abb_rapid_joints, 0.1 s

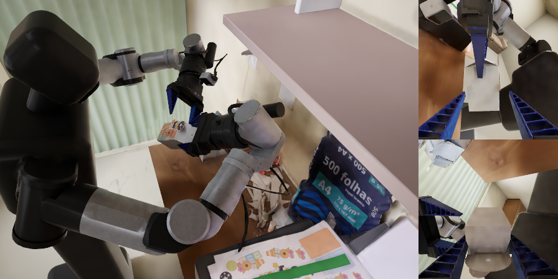R joints -75 -46 34 -74 -127 99 -9, 328 -21 234, -41 69 -59, -59 -70 -41, 62. L joints -66 50 -31 -70 140 97 117, 338 45 251, -44 -86 -25, -66 13 74, 77. Camera 189 -627 816, 24 68 -69, 94 -34 0
T_ROB_R: MoveAbsJ [-75.4,-46.5,33.6,-74.5,-126.8,98.8,-9.3], vmax, fine, tool0;
T_ROB_R: g_MoveTo 61.8;
T_ROB_L: MoveAbsJ [-65.6,49.9,-31.0,-69.6,139.9,97.0,117.5], vmax, fine, tool0;
T_ROB_L: g_MoveTo 76.6;

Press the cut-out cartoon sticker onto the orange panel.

T_ROB_R: g_MoveTo 59.1;
T_ROB_L: MoveAbsJ [-65.8,50.8,-35.5,-71.0,141.9,93.7,119.7], vmax, fine, tool0;
T_ROB_L: g_MoveTo 78.1;
